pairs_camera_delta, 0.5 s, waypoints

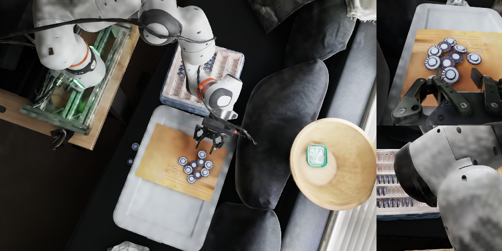R 68 105 1342, -34 85 41, -93 -36 -3, 60. Camera 1200, 0 -22 -98

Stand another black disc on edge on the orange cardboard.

position x=-3 y=+25 z=+28 rotation rx=+0.4 ry=+1.0 rz=-0.5
